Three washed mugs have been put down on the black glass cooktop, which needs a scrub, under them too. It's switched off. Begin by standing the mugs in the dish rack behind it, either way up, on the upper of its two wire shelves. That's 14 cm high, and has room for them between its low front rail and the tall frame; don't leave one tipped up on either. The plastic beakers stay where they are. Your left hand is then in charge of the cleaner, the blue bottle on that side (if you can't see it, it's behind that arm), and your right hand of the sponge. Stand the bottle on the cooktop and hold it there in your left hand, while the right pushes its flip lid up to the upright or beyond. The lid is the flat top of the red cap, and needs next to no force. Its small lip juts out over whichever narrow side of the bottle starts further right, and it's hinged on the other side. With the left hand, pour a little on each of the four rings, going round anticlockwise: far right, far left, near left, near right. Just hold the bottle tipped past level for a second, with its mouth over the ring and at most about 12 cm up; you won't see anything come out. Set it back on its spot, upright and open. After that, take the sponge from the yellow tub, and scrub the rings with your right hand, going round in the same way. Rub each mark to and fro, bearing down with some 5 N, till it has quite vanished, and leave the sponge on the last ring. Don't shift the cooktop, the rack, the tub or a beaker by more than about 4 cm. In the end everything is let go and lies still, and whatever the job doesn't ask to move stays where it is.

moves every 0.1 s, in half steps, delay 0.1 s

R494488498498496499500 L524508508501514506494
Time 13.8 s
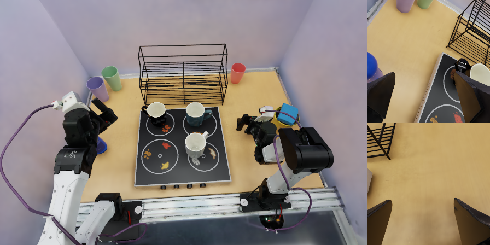C559 R574705380494522597598518503085 L419652351474537589584463540085

R487476497497494498500 L546516516500530510494
R474450495496486495493 L583528526500556520486
R462424496499482492492 L609534539502574527489
R448408498496474489488 L630534548504590534483
R440404499493470487493 L639532552507598536489
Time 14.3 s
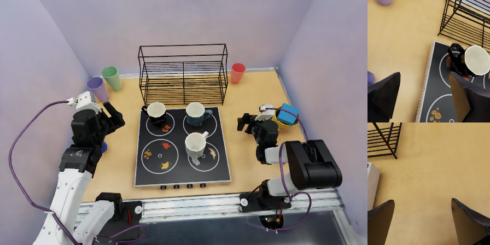C559 R571696378488522597598516508076 L432659354496540591595473516066

R431408492484466485488 L640528551510602536483
R422414483479464481492 L642524549513604535489
R394424471475460480486 L635518544514598531485
R374430460474458478491 L629510539516592528491
R353454452474458478488 L609486536520578520490
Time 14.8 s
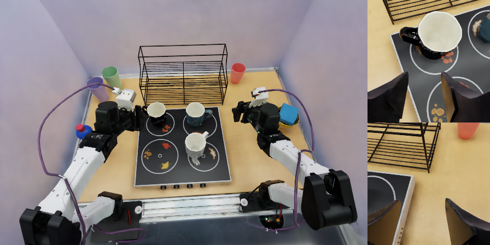C559 R552676377468529590595509531057 L456673361539550577592489461042

R351472451477462477494 L590470534525566514495
R355484456480468477490 L560464524522544507500
R359492464483472477494 L538466517520528503500
R372486472488478480491 L523466510516516499500
R383478478492482484495 L516466512514512498500
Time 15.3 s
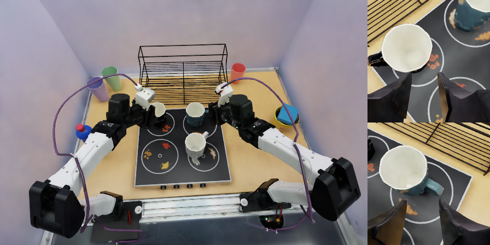C559 R520673367448545573582504556044 L466673364553551568580497440038

R411474487497488488494 L514466511514510498500
R431472492499492492500 L514468511512508497500
R463476499 L511474511510506497500
R484476505 L509484507507504498500
R497476508 L505492504
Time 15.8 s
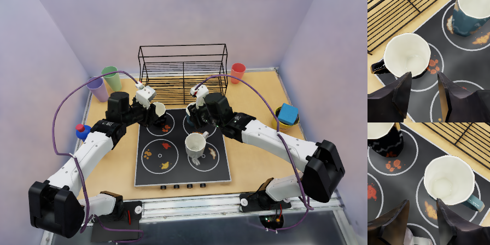C559 R507673364446552566577501563039 L467669366556546568577499437038

R497474510
R495472509
R494472511505502504500 L498504499
R493474509505502504500 L498504499
R495484506 L498504499
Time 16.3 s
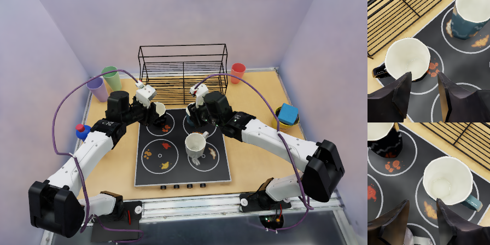C559 R507670364446550567578500563039 L468669366557545569577500436038

R499496502 L498504499
L498504499
L498504499
L498504499
L498504499
R488510516 L513514515
R476520532 L527526531
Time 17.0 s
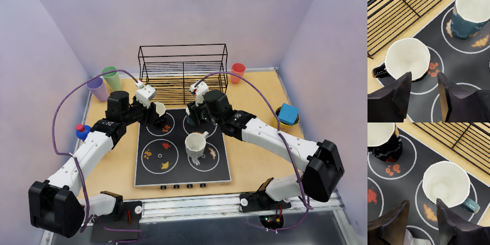C559 R506670365446550568578500562039 L468669366557546568577500436038

R464532550 L543540549
R458536564 L549540564
R467530553507500508500 L536532555505494496500
R475522539508498509500 L520520546509492495500
R488514526510498510500 L507514531509492495500
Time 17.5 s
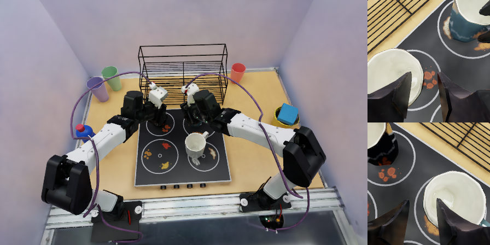C559 R500680372448554566579499562039 L476681373558550564575499434038

R494518518508498509500 L502520520509492495500
R500524510506498505500 L498526509502494497500
R505528504 L496526502498494499500
R506522502 L494514501
R507516501 L496508499
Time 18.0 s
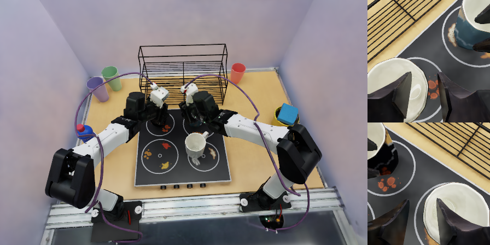C559 R498681374447550568579500562039 L477682376558546567575501434038

R507518501 L494510498
R508516499 L494510498498494499500
R506510499 L495510496
L497506498
hold
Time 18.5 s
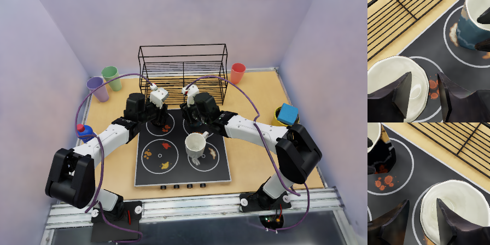C559 R499683374446549568578500562039 L476684375557547568577500436038

hold
L500496500
hold
hold
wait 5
R502500501498500499462 L501498498500502500461
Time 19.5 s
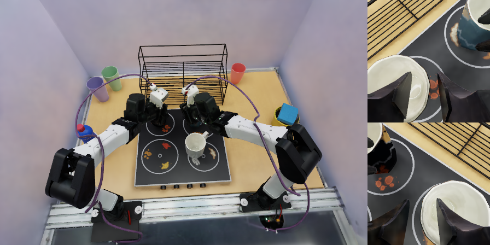C559 R499683374446549568578500562039 L476684376556546569577500437038

R502500501498500499462 L501498498500502500461
R503500500498500499476 L501498498500502500476
R500502497497500500494 L500500497497502500493
R500502497497500500494 L501500498497502500493
R500502497497500500494 L501500498497502500493
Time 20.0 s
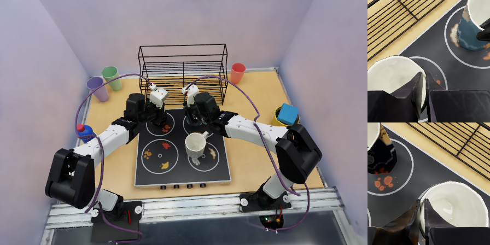C559 R499683375446549568578499562007 L476683376556546569577500437007

R501474498 L500472500500500500493
R503448500497502500494 L500444500
R514398505498506499494 L498390509500488500493
R521350512502512501494 L497338518504476501493
R536304528508518506495 L490300543510458500493
R548260550520524513495 L480296555510444500493
R576256574529530515495 L463344570503434502493
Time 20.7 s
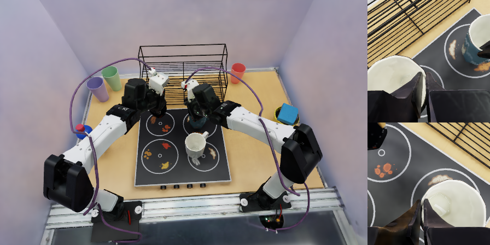C559 R504673374453563563580500559006 L478656380549543576584501445007

R605274586533534513495 L454400583496426505493
R622326587529534508495 L453470580489432507493
R626366580526532502495 L456504570487440507493
R597390565526522502495 L464510543491456505493
R565398553528514504495 L473494525498470503493
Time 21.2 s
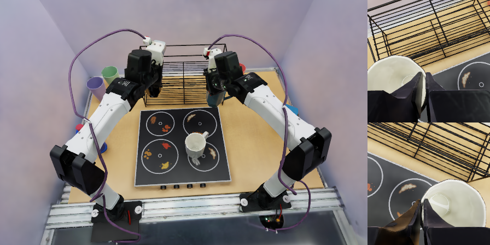C559 R527653388468561573591499541006 L473644393522546586597503474007

R528402542531506506495 L482482514504482501493
R500404533532500507495 L489478511506488499493
R488402529534496509495 L493478512507490501493
R486400527534496509495 L493476512508490499493
R487398530535498510495 L496480512508492499493
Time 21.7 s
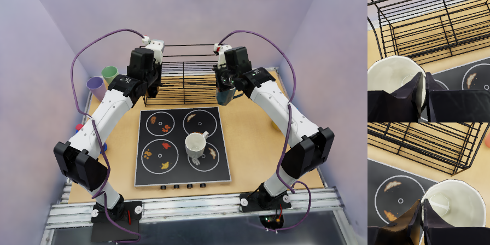C559 R532654390471563572593499538006 L471643393516546587598504480007

R487398530535498510495 L497490510504496498493
R488404529535500510495 L501496508
R490420525531500509495 L502496507
R492440519524500508495 L502496504
R496456512518502506495 L500496503
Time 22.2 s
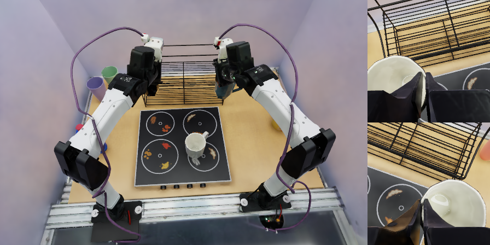C559 R530645393469555578592497539006 L471642394514545588598504482007

R499464507514502505495 L500496503
R500470503510502503495 L500496503
R501476498508500503495
R502482497
R502486497
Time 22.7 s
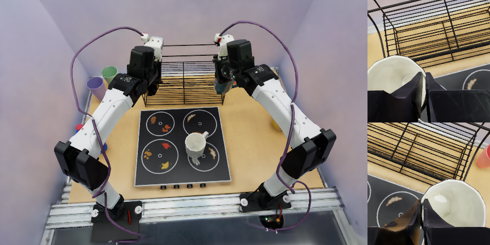C559 R530642394469551580592496538006 L471641395514544588598503482007

R501494498
R500504500
R499510502
R499510502
R499510502
R499510502
R499508502
R499508502
R499508502
R499508502
R488508529 L504502528502500501493
R476508557500500500495 L509502557
